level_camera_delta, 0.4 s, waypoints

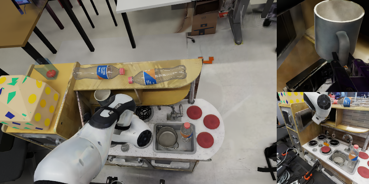R -295 830 414, -56 50 66, 77 1 64, 17. Camera 1141, -17 85 50, 98 19 0

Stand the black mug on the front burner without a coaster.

R508512437502478502483
